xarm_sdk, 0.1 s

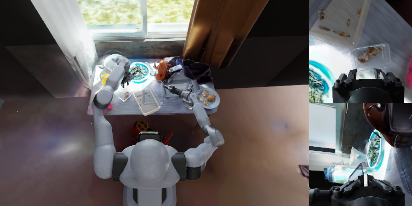R 698 -123 145, 59 78 -20, 0 -25 -97, 8. L 697 202 127, 4 8 -100, -68 73 3, 43. Camera -119 0 1317, 48 -3 -88, -2 -100 2
right.set_servo_cartesian([698.5, -122.5, 145.1, -101.9, -8.7, -35.5])
right.set_gripper_position(76)
left.set_servo_cartesian([697.2, 202.1, 127.4, 178.1, 4.9, -137.4])
left.set_gripper_position(406)

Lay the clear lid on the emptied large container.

right.set_servo_cartesian([701.7, -95.0, 134.6, -103.8, -10.3, -28.8])
right.set_gripper_position(0)
left.set_servo_cartesian([697.3, 202.1, 127.4, 178.0, 4.9, -137.4])
left.set_gripper_position(403)
